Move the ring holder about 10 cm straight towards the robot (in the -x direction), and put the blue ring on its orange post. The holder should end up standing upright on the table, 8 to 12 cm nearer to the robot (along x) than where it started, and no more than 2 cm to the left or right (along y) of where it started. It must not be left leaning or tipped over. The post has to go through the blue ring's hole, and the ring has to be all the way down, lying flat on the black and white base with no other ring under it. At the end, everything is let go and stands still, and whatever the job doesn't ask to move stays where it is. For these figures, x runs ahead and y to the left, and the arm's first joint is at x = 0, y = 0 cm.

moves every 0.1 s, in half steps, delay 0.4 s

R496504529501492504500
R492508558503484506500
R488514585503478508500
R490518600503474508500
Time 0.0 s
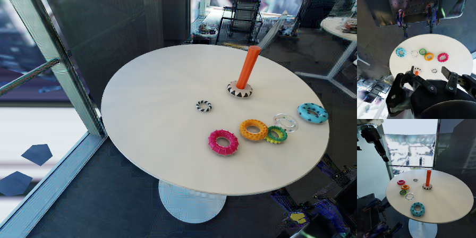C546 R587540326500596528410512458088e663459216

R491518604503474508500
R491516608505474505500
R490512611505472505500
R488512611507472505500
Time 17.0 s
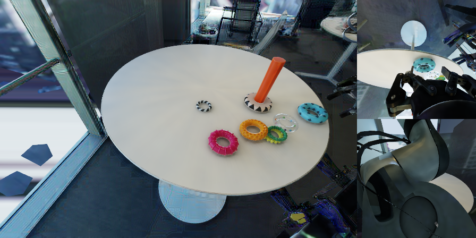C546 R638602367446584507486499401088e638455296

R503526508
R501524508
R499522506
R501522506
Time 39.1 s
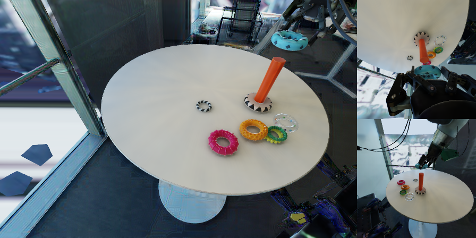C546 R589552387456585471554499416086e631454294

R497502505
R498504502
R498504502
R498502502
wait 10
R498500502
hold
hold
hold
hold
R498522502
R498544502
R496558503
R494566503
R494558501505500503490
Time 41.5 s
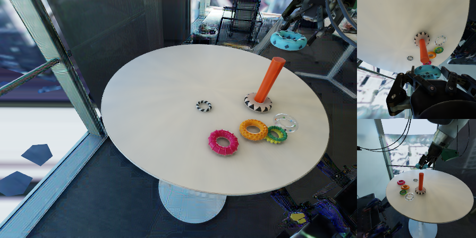C546 R588552387456585471554499416086e631455295

R496546501505500505490
R498536498505500505490
R498530498507498505490
R498538498507498505490
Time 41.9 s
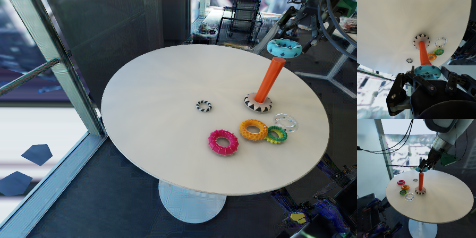C546 R588559388457585469554497416086e629457298

R495546497507498505490
R495564497505500505490
R495580497505500505490
R497590496505500505490
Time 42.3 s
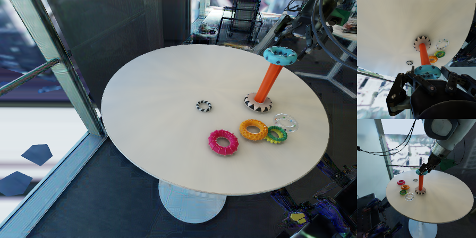C546 R588565388458585469554496416086e628458300

R497596496505498505490
R498596498505498505490
R498594498505498505490
R498588500505500505490
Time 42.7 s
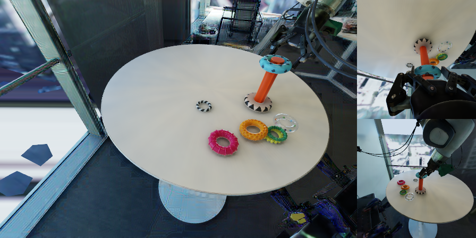C546 R587573388457585470553497416086e627460303

R500580500507500503490
R500562500507500503490
R500550500507498503490e505514518
R500540500505498505490e508512515
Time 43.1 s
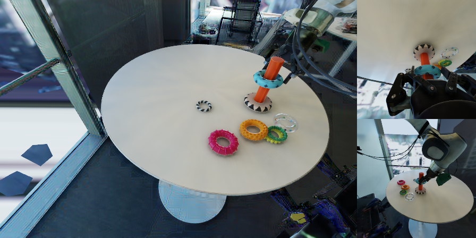C546 R587587387457585469554497416086e624465308

R502534502505498505490
R505530503507498505490
R503524504507500503490
R499522504507500503490
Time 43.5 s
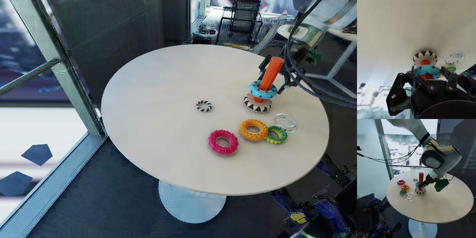C546 R586597387457585469554497416086e622469312

R498520502507500503490
R500522502505498503490
R502522502505498505490
R503516504505498505490
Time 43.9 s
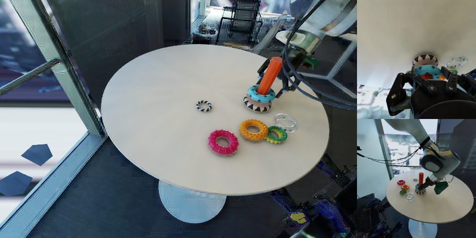C546 R586602387457585469554497416086e622471314

R503510506507500505490
R501504508507500503490
R501502506507498503490
R501502506507498503490
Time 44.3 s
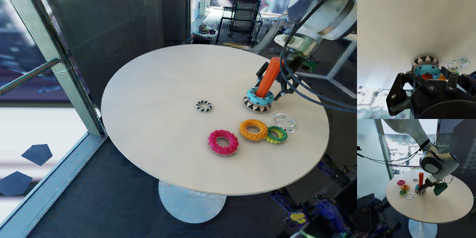C546 R586604386457585469554497416086e622472314

R501502506507498503490
R503502504
hold
R503502495
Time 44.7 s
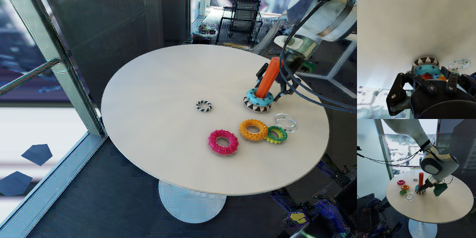C546 R586605387456585469554497416086e622472315

R501502494
R501502494
R501500494
R501500496
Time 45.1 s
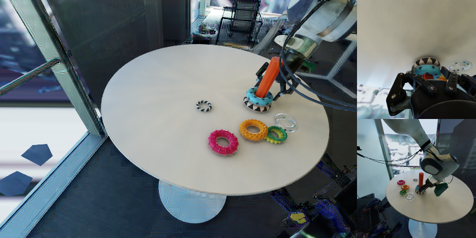C546 R586605388456585471554500416086e622473315

R501500496
R501500496
R501500496
R501500496
R501500496
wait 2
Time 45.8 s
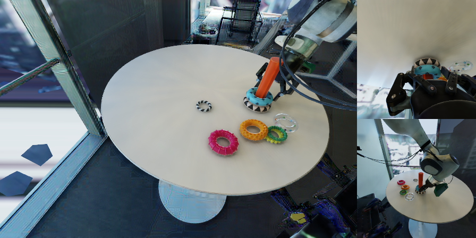C546 R586605388455585472554500416086e622472315

R500500500500500500514
hold
R516486510
R531474522
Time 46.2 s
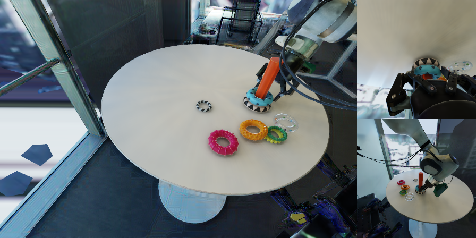C546 R586605387455585471554500416086e622472315

R543438530
R550408535
R549374533
R547354530
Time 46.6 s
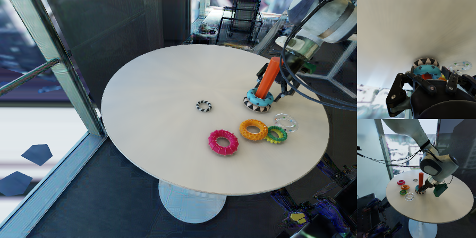C546 R587606387455585472554500416088e623472315

R542354526494498499500
R539360521492500497500
R530404512491500495500
R519444505491500495500
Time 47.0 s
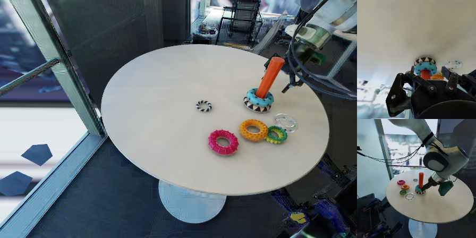C546 R593595392454585474554503416088e626469312

R512476500491500493500
R510492499491500493500
R508494499491500493500
R508492499491500493500
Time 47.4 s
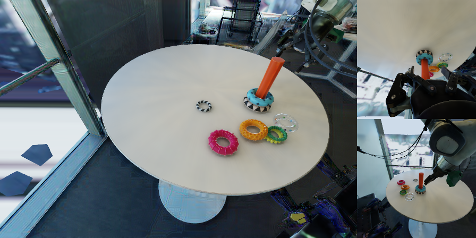C546 R598577395453585474554505416088e630463308

R507492503493500495500
R505494507
R503500508
R503504504
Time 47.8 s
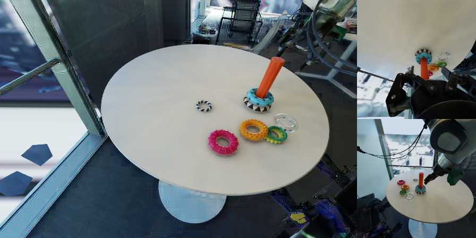C546 R598576395454585473554503416088e630463307

R500504502
hold
hold
hold
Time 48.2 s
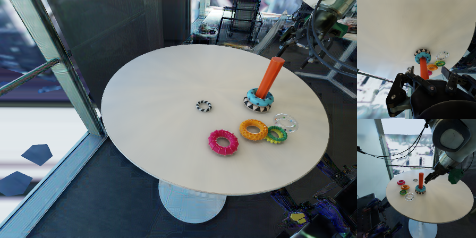C546 R599575395456585471554500416088e630463308

hold
hold
hold
hold
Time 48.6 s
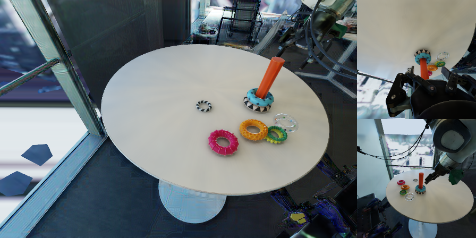C546 R599576396456585471554499416088e630464308

hold
hold
hold
hold
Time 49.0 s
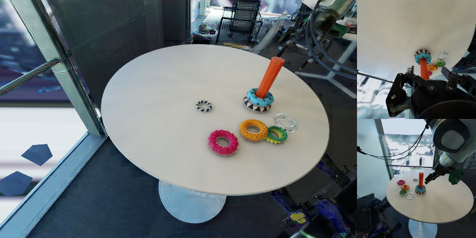C546 R599576396456585471554500416088e630464308

hold
hold
hold
hold
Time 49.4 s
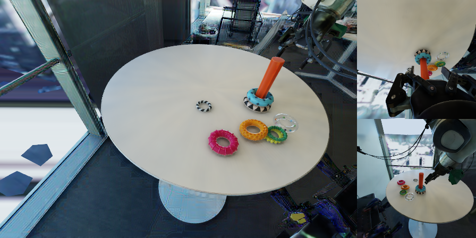C546 R599576396456585471554500416088e630464308

hold
hold
hold
hold
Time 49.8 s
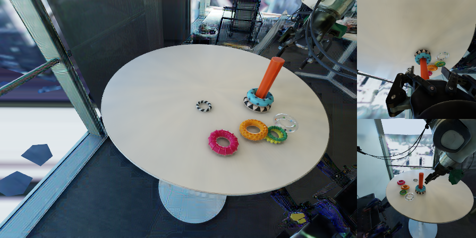C546 R599576396456585471554500416088e630464308

done
